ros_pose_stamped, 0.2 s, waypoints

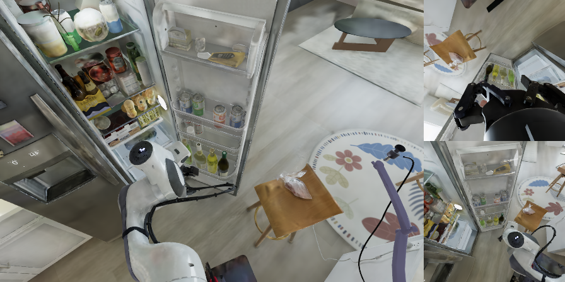R 517 -128 1159, 19 -30 -94, 48 86 -18, 88. Camera 119 -88 1926, 54 -22 -81, -38 -93 0
pose: {position: {x: 0.5174, y: -0.1279, z: 1.1592}, orientation: {x: 0.232, y: 0.956, z: -0.126, w: 0.129}}
gripper: {position: 0.0876}

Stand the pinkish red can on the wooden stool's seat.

pose: {position: {x: 0.6131, y: -0.2075, z: 1.1929}, orientation: {x: 0.343, y: 0.892, z: -0.186, w: 0.227}}
